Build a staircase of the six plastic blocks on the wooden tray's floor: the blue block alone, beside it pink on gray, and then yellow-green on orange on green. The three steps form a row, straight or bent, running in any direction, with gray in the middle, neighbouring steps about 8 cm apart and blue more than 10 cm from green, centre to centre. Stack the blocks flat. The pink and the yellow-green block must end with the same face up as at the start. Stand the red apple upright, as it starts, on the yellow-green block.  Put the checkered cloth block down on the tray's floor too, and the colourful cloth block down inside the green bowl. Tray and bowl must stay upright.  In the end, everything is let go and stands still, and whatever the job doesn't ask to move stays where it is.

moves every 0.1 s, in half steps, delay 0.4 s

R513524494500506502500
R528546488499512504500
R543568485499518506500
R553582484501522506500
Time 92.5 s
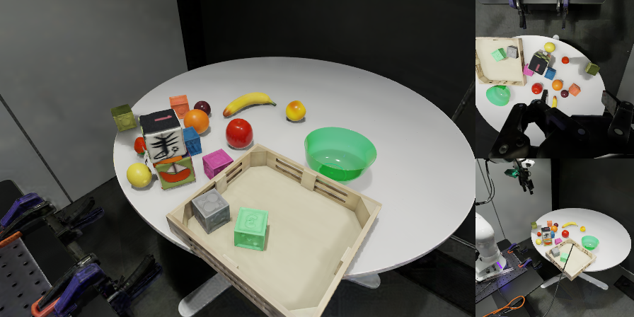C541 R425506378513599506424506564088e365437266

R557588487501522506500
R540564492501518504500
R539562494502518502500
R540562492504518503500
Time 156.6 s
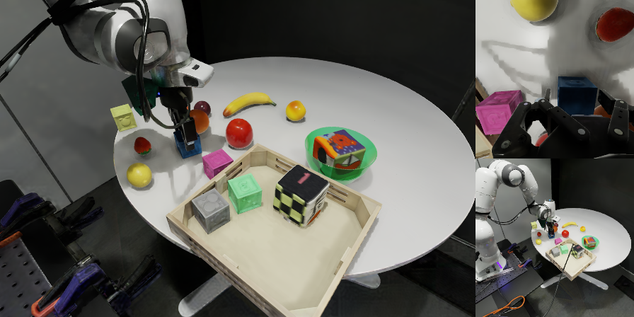C541 R462609389500600500454499589079e417458326

R498496498
R498496498
R498496498
R498496498
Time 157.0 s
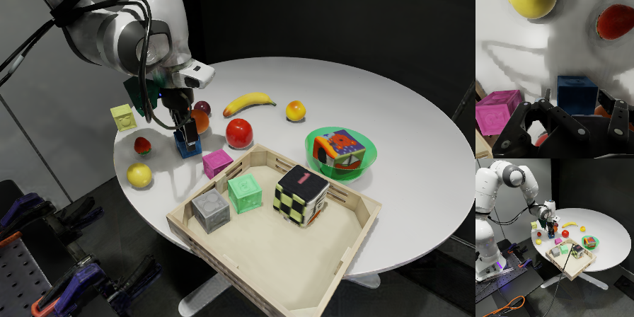C541 R462609390500600500454500589079e418458326

R498496498
R498496498
R498496498
R498496498
R498496498
R498496498
R498498498
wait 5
R498500498500500500460
R498500498500500500460
R498500500500500500460
R498500498500500500460
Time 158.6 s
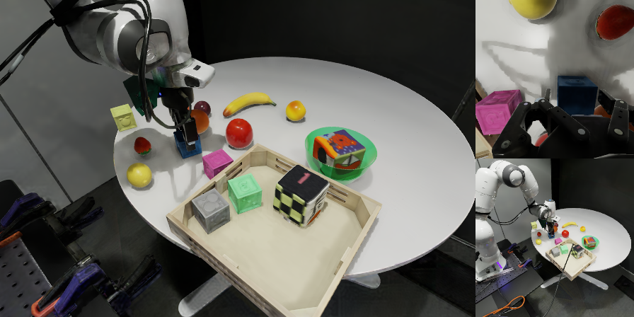C541 R462609389500600500454500589079e417458326

R498500498500500500460
R498500498500500500460
R500502500500500500460
R500500500500500500460
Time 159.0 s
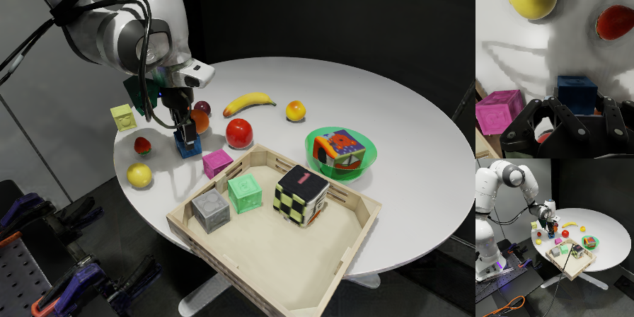C541 R462609389500600500454500589053e417458326

hold
hold
hold
hold
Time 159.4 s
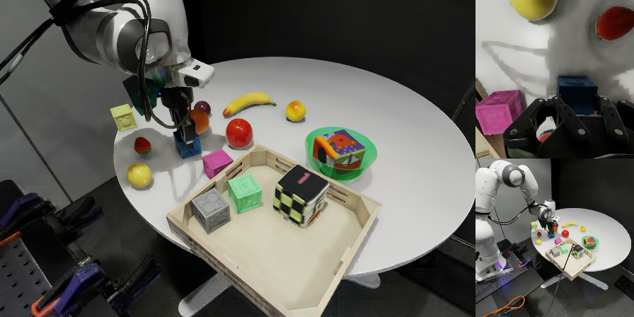C541 R462609389500600500454500589048e417457325

R500472498
R500442498
R513408472500494500490
R523384445500490500490
R531394420500486500490
R535414406502482500490
R534434404502482500490
R522458427502484500490
R521468431502484502490
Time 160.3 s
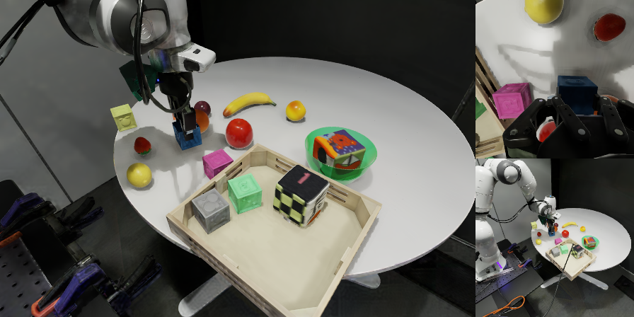C541 R464598386500600499452501588048e414452320

R524472429502482502490
R531472422502480502490
R527474433504484503490
R529476432504484501490
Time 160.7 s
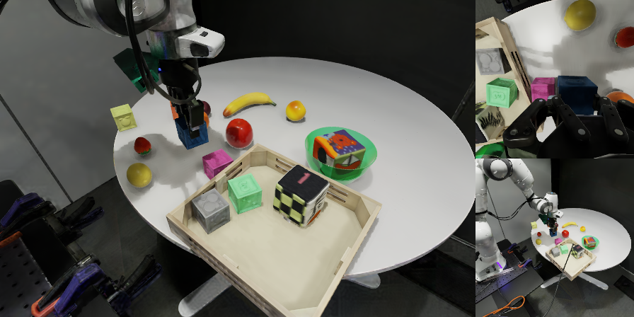C541 R470589373501600499447501585048e410445310

R528478429504484503490
R530478424504482503490
R526482437504484503490
R529484436506484503490
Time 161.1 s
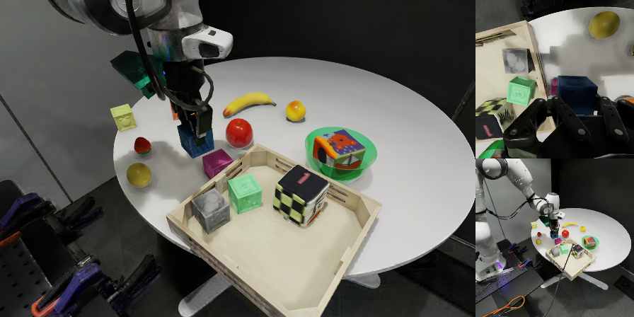C541 R474586362501600498441502580048e409443304

R529486432506484503490
R534488425506482503490
R528488438506486501490
R531492436506484501490
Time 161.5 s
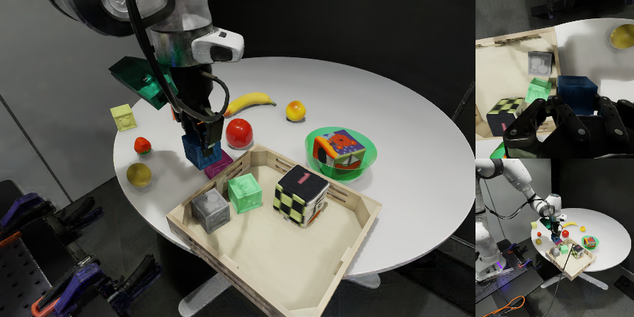C541 R479584351501600498435502576048e408441299

R531496434506484501490
R536500427506482501490
R534500439506486501490
R534508441506486501490
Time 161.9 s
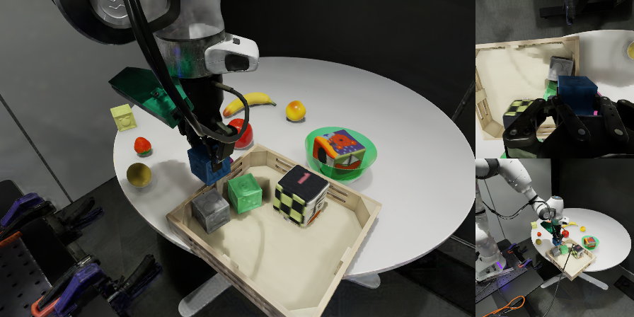C541 R483583339500600498430502571048e407440296

R533514447506486499490
R532518452506486499490
R533520457506488499490
R533520469507490497490
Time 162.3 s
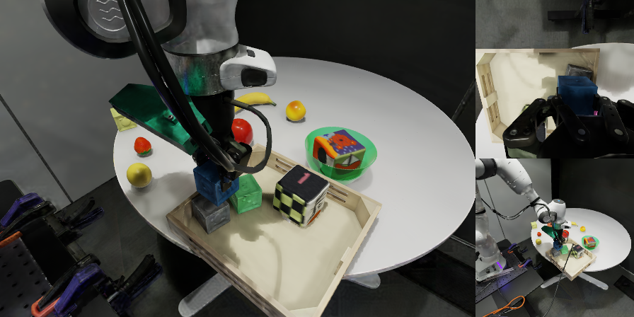C541 R488583328499600497425501566048e408440293

R531526481507492497490
R530530491507494495490
R527532496507494495490
R527530498507494495490
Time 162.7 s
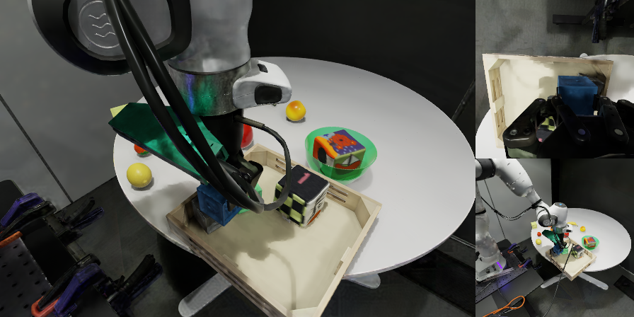C541 R490584319498600497421500562048e409440291

R527530498505496497490
R527528498505496495490
R529526499505496495490
R529522499507496495490
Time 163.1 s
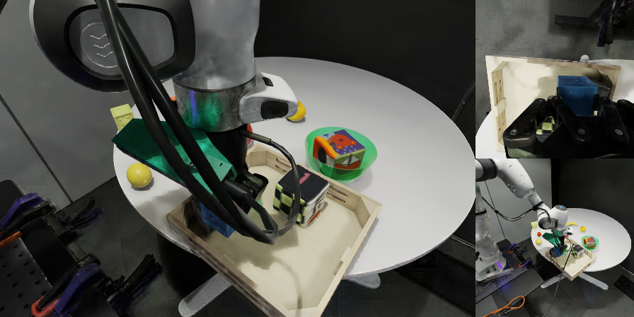C541 R491587316498600498420500560048e411441291

R528516500507498495490
R528512502507498495490
R527510506505498495490
R525508508505498495490
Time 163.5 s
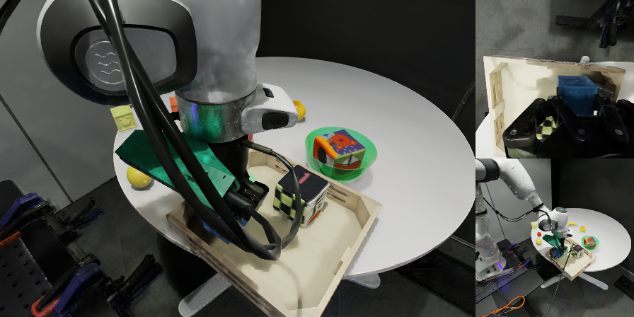C541 R491589315498600497419500559048e413441292

R525508508505498495490
R523508508
R517508505
R512506504
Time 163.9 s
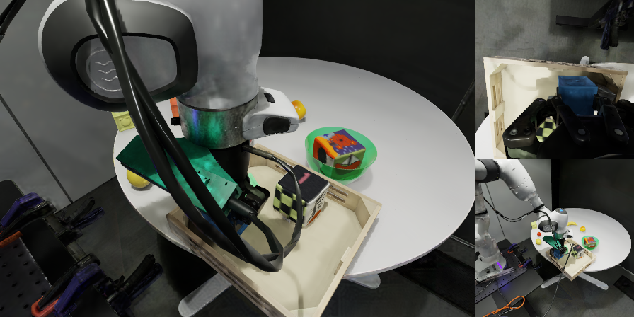C541 R491590314498600498419500558048e414442292

R506502503
R499500504
R497498504
R496496501
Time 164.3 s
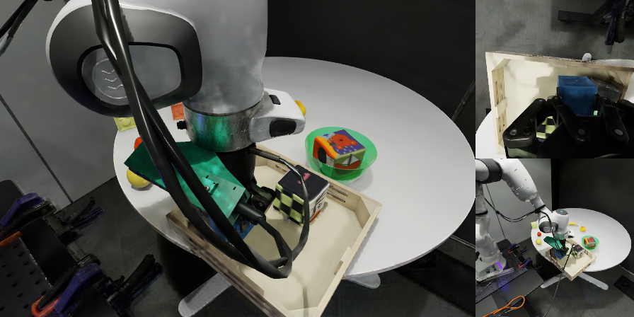C541 R494591315500600500418500558048e416443293

R496496499
R498496500
R498496500
R496496499
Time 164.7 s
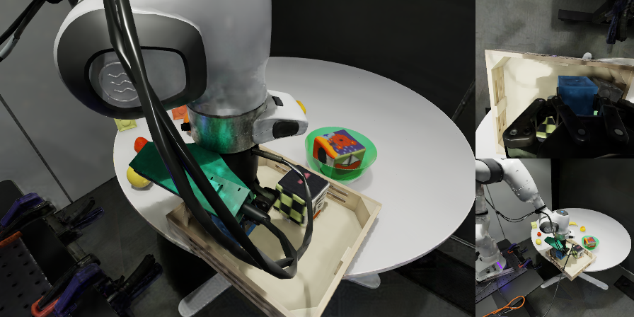C541 R495592315500600500418500558048e417443293

R496496499
R496496499
R496496499
R496496499
R496498499
R496498499
R496500499
R496500499
R496500499
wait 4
R498522500
R498542498
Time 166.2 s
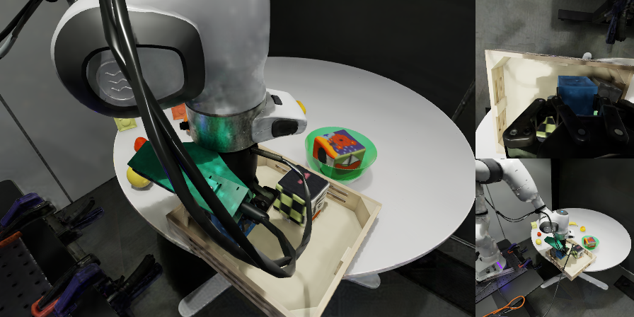C541 R494591315500600500418500558048e416443293

R500558498
R506568501
R510568502
R512560502
R514550502
R516542503
R518536503
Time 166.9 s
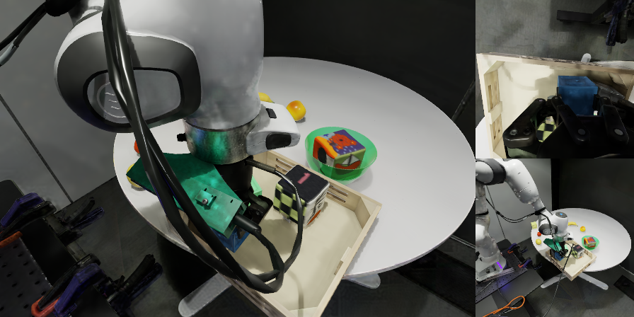C541 R493596315499600500419500558048e419444294

R520534503
R520534503
R520536503
R520530501
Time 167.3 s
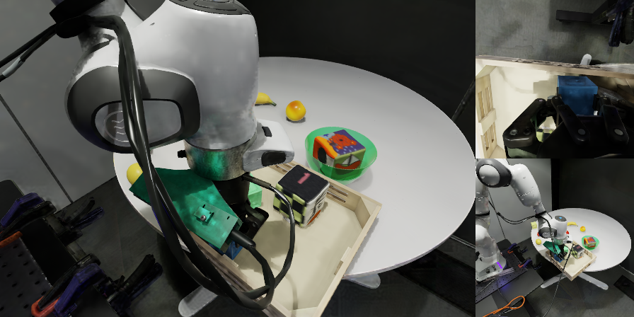C541 R492602315499600500419499558048e423447296

R520526501
R520520501
R520516503
R520516503
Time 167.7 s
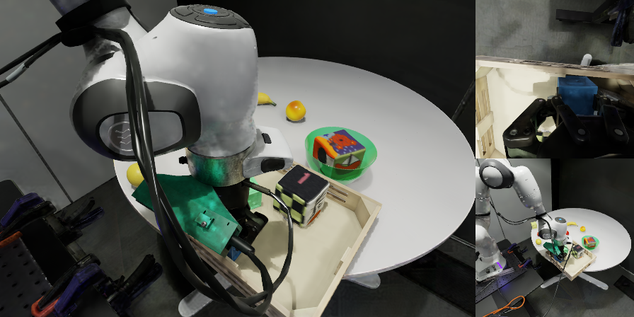C541 R492605315499600500419500559048e425448296

R518516503
R516516503
R510512500
R506508501
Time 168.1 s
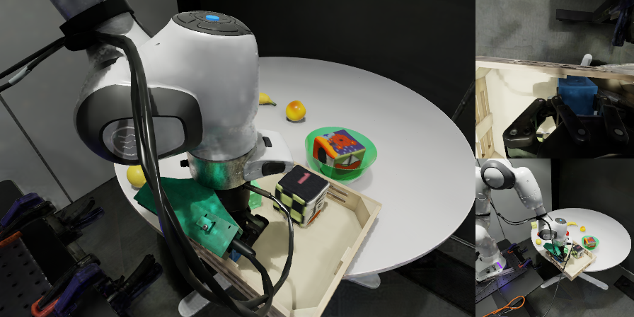C541 R492606315499600500419500559048e426449297

hold
hold
hold
hold
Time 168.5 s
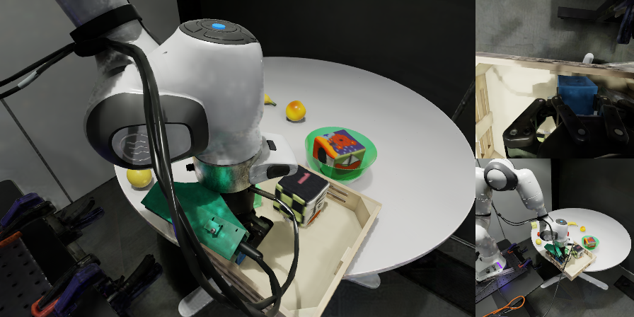C541 R494608315500600500418500558048e428451297

R500496500500502500519
R500496500500502500519
R500496500500502500519
R498498500500500500513
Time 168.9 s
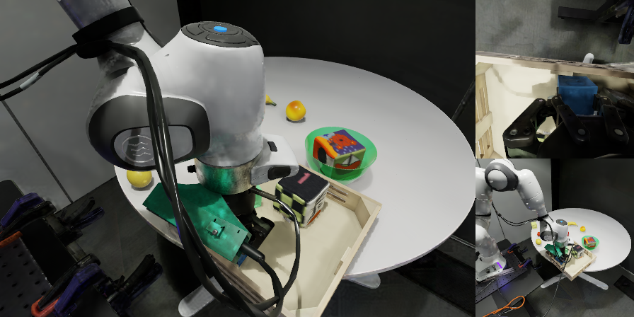C541 R494608315500600500418500557048e428451297

hold
R496498499
R496498499
R496498499
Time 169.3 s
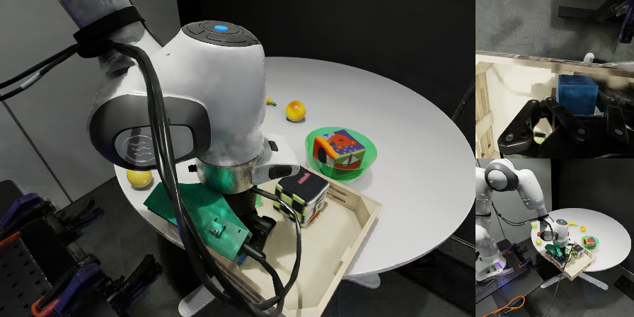C541 R495608315500600500418500558065e428451297

R496498499
R496498499
R496498499
R496498499
R496498499
R496498499
R496498499
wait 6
R500468500
R500440500
R496410514500490502500
R490388527500480502500
R482402548498464502500
R476422563498452502500
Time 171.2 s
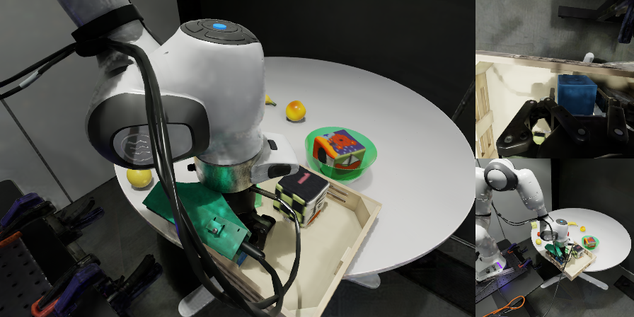C541 R495607315500600500418500558068e427450297

R472452571498446502512
R474472573498442502512
R478486571496442501510
R482490572496440501500
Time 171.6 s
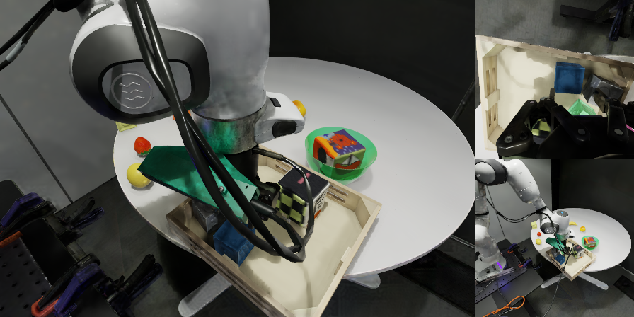C541 R495593321501600501413500550068e418444294

R486494575495440503500
R492494578495440503500
R494498578496440501500
R497504581496440501500
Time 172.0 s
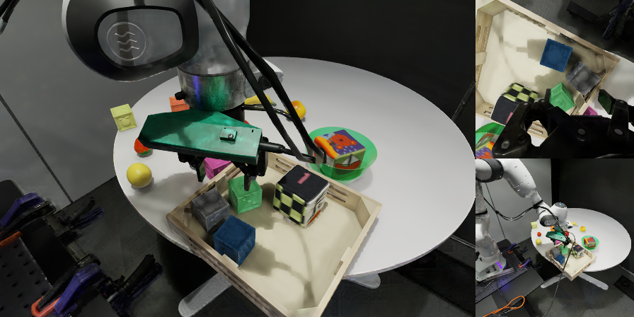C541 R490587332501600502403501524080e413442295

R497512581496440501500
R499518581495442503500
R505520559495458503500
R506522554495462503500
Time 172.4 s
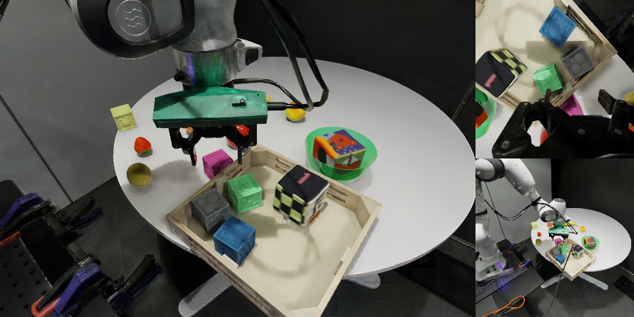C541 R487585344501600502400501495080e412442297

R507524548495464503500
R507524548496464501500
R507522542496472501500
R509526534496476501500
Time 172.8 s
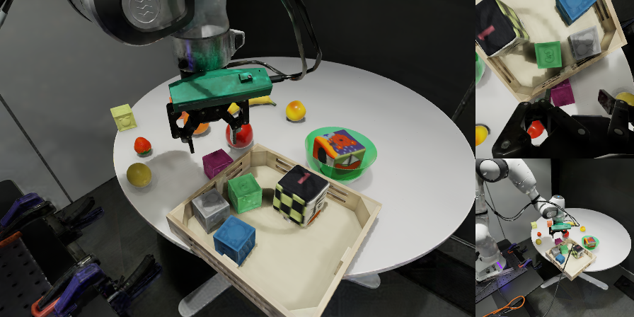C541 R485586355501600502404501470080e414443300

R510528528495480503500
R510528524497482504500
R510528524498484502500
R511528522498486502500
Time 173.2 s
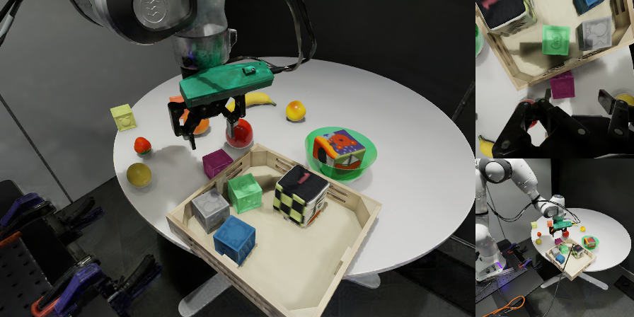C541 R484587360501600501410501457080e416445302

R510528524498486502500
R511526522498486500500
R513522520498490500500
R514518516498492500500
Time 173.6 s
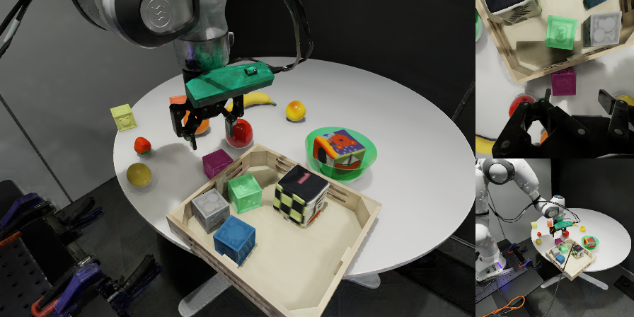C541 R483589363500600501413501451080e418446304

R514516514498494500500
R514514512
R513514510
R511514508
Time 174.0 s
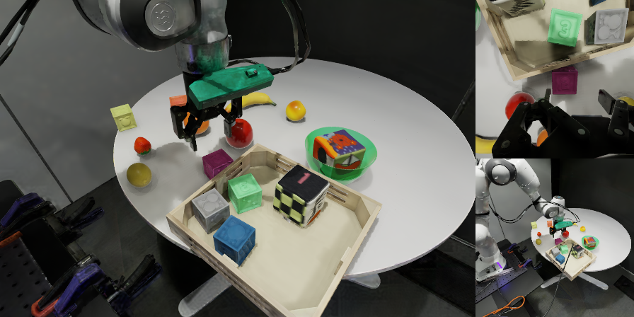C541 R483591364500600501415500447080e419447305

R509510506
R506506501
R504502499
R501498496
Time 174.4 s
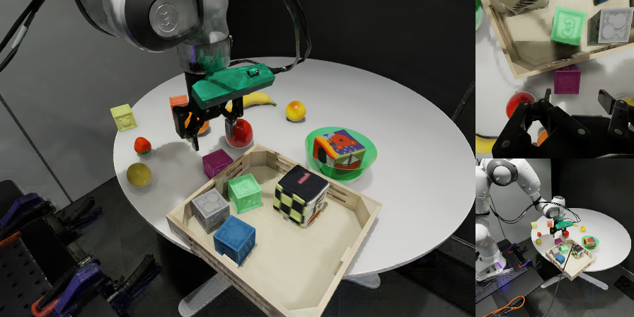C541 R484592365500600500416500446080e420448305

R499496496
R499496496
R497496495
R497496495
